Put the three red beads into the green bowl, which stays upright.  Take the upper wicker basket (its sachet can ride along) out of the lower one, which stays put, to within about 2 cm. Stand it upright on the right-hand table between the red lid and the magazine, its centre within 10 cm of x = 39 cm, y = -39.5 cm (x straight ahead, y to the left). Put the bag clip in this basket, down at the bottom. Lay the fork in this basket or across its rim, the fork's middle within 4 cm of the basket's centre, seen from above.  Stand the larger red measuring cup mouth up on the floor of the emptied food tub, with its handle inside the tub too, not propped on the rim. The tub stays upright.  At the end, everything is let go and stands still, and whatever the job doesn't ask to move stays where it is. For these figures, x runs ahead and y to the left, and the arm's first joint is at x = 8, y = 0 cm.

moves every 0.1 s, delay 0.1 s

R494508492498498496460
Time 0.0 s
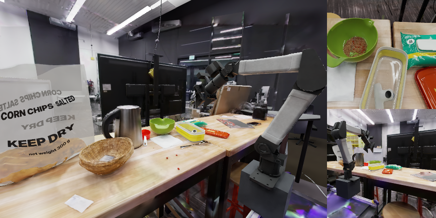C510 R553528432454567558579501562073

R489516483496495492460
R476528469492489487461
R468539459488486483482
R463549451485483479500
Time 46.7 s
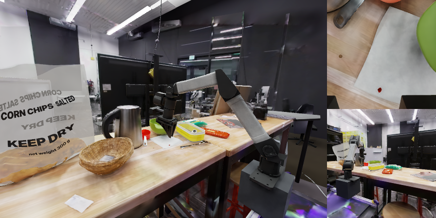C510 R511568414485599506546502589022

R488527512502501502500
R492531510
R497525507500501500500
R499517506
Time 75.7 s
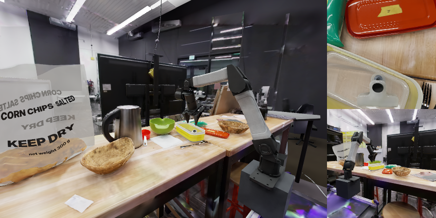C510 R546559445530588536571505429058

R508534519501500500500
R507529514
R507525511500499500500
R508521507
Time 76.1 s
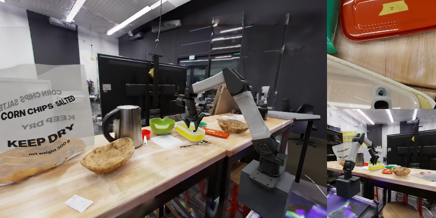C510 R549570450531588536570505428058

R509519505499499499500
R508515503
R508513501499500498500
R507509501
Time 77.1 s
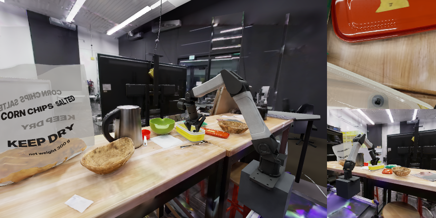C510 R551575450532588535570503428058

R504503501
R502501501
hold
hold
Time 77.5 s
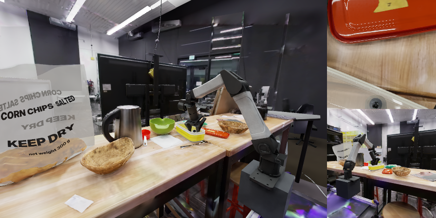C510 R552576450532588534570502428058

hold
hold
R501499500500500499460
R501499500500500500460
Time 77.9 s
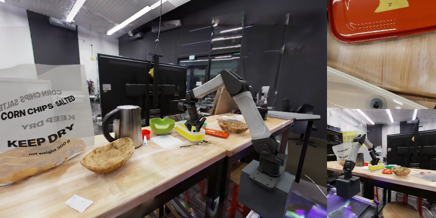C510 R552576450532588534570502429045

R501499500500500500460
R501500500500500500470
R501500500500500500471
R501500500500500500471
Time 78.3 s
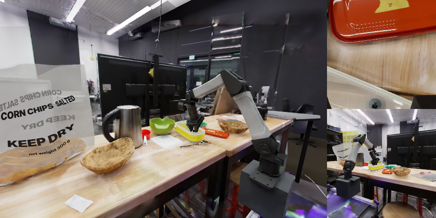C510 R552576450532588534570502429030

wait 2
R502486495498500499490
R502472491497499498490
R503456489497499497490
R501443491
R504439496500497500490
R508438498500495501490
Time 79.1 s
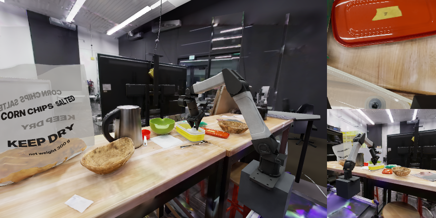C510 R553565450534588532570498429030

R517447512504489503490
R525455526507484505490
R545468536507480505490
R556479543507478504490
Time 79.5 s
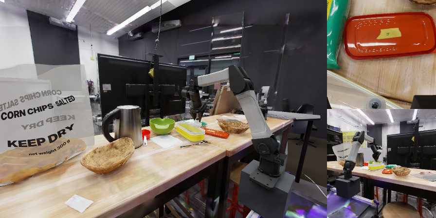C510 R562554456530588537577501436030

R564488541504477502490
R564490539504475502490
R562490537503475502490
R562488535503475502490
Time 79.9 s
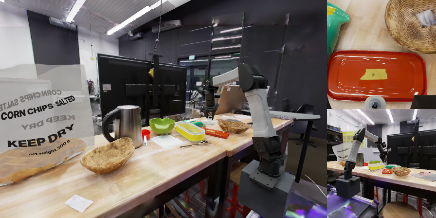C510 R588556467525589538585498447030

R561488536504476503490
R560491536503477503490
R560494540503476502490
R560498544504476502490
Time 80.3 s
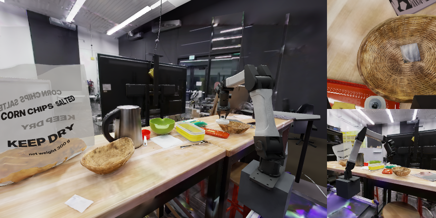C510 R614555476518589541592499460030

R555503543505477501490
R550505541506480500490
R534509536508486499490
R522512532509491499490
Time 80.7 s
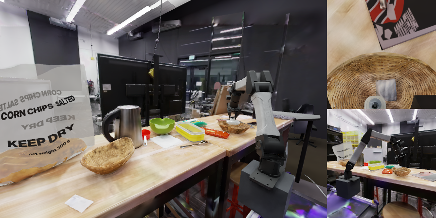C510 R636560486514589544596499471030

R507518524507494500490
R500524519505496501490
R497526510502497502490
R494526504500498503490
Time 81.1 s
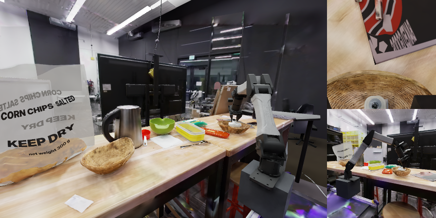C510 R639567490514587547597498475030

R494518501500498503490
R494511501500498503490
R495505504501498502490
R495502505502498502490
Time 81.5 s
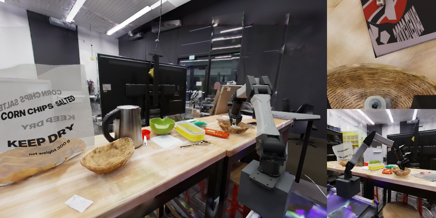C510 R638572489513589544597499475030

R495501505502498502490
R495501505502498502490
R495500505502499502490
R495500505502499502490
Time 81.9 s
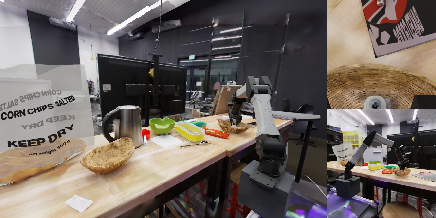C510 R638572489513588545597499475030

R495500504
R496501503
R497501502
R498501500
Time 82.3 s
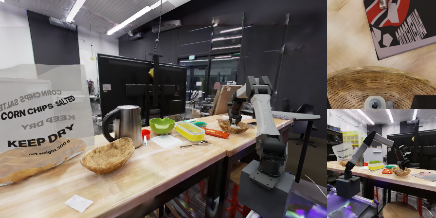C510 R638572490511588546597500476030

hold
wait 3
R500500500499500500517
R500500500499500500517
R501500500499500500516
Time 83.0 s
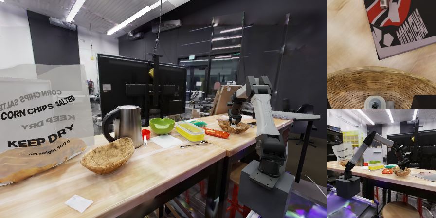C510 R637573490511588546597501476045

hold
R501497500
R500496501
R500496500
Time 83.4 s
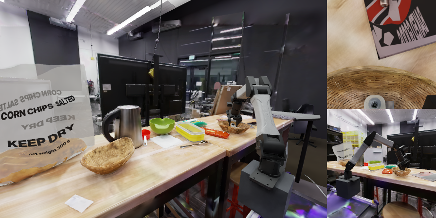C510 R637573490511588546597501476046

R500498500
hold
hold
hold
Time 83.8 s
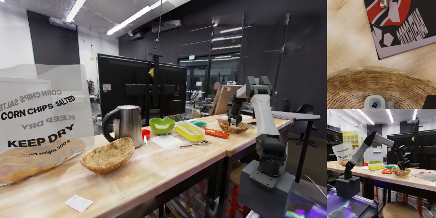C510 R637573490511588545597501476046

hold
hold
R498486494500499500500
R496473488498497500500
R488459480499489497500
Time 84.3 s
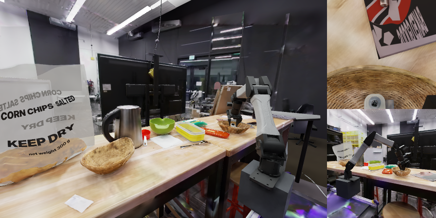C510 R637573488510590543597501476046

R481445475502481494500
R468442462504468491492
R456447452504458488492
R448463445502454487500
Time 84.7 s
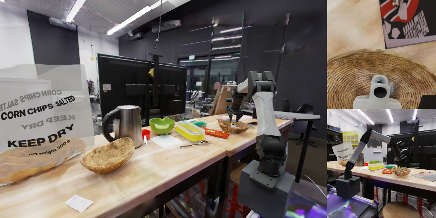C510 R631559478506589546600494498034

R447477444500453487500
R445488442499455487500
R444492441498457487500
R441493439499460487500
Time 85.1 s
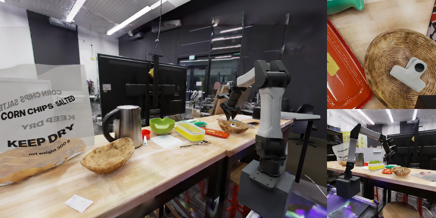C510 R615554462497589545591484537038

R440493440499462488500
R441495441500462488500
R443498443500461487500
R443503447500460486500
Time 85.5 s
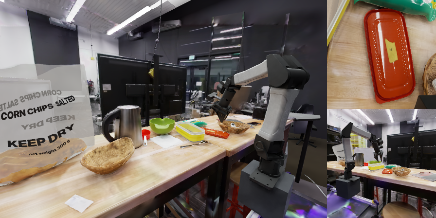C510 R590552442486591540561476576038

R443507450500460486500
R441513457501459486500
R440517463502459487500
R441522471502460488500
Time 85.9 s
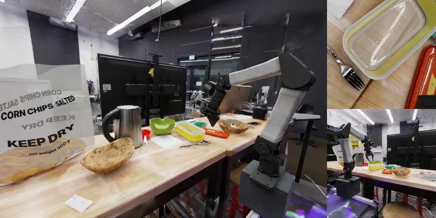C510 R570554428480593532522473594038

R441528477501462489500
R452529485501469490500
R460523491502474493500
R471512498503482497500
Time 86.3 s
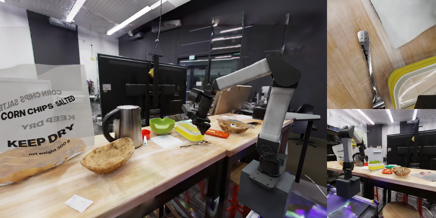C510 R552565416483597519477478595038

R477505502504487499500
R483500504504492501500
R487499503504494502500
R491498503503496502500
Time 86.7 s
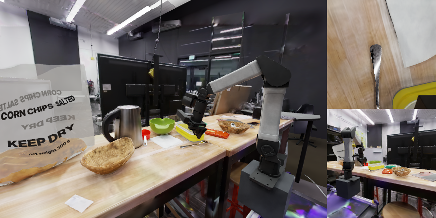C510 R548568416484597517468478592038

R493497504503497502500
R494497504503498502500
R494497503503498502500
R494497503503498502500
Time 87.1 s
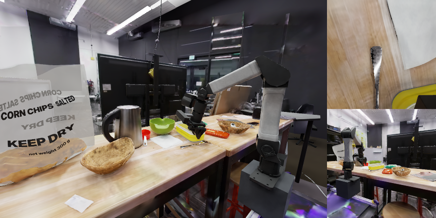C510 R547568416484597517466478592038

R494497503503498502500
R495497503503499502500
R497497503
R499498502
R500498501
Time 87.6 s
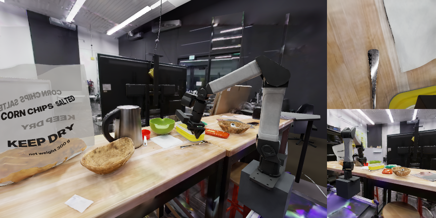C510 R546567417482596519466476591038

hold
hold
hold
hold
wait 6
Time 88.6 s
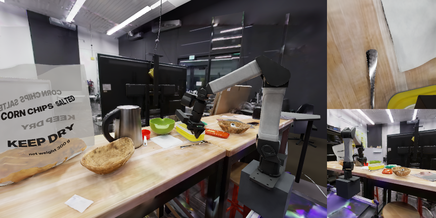C510 R545567417482596520466475591038

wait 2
R501501499
R501501499
hold
R495510505501500502500
R489520512503500504500
R491526511503500503500
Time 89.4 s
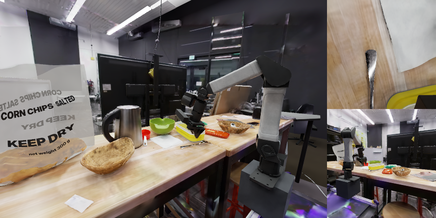C510 R545568417480596521466473590038

R494529509501500501500
R496529507
R497527507
R498526506499500498500
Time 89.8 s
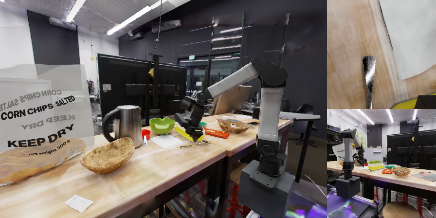C510 R543574418478595522466472590038

R499525505
R502522504498501497500
R505520502498501497500
R505515501498501497500
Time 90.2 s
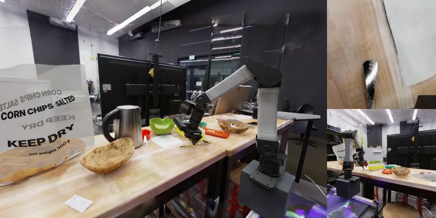C510 R543578419479596521466473590038

R505513501498501498500
R504512502
R504512502
R504512502
R503512501
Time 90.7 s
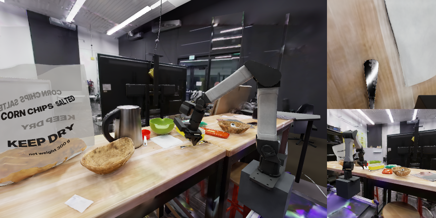C510 R543579419480596521466473590038

R503510500
R502506500
hold
hold
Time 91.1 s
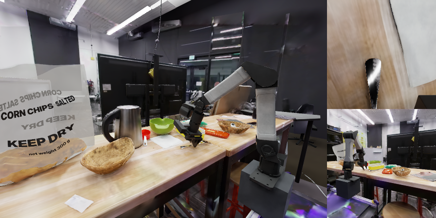C510 R544581419482596520466475591038

hold
R499503500500500500475
R499505500500499500475
R500505501500500500485
R500503500500500500505
